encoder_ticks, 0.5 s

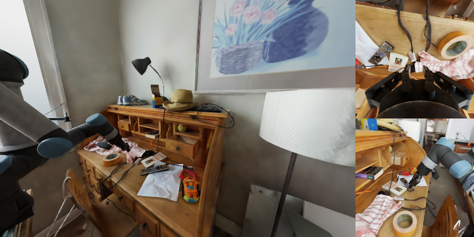R joints -221 -91 144 -166 -67 -223, 456 -91 152, 52 7 -85, -12 99 1, 38. Camera 93 -732 509, 84 50 -21, 51 -86 0
-466,1012,3692,163,1287,-492,38

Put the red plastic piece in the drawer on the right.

-614,1158,3480,359,1343,-752,38
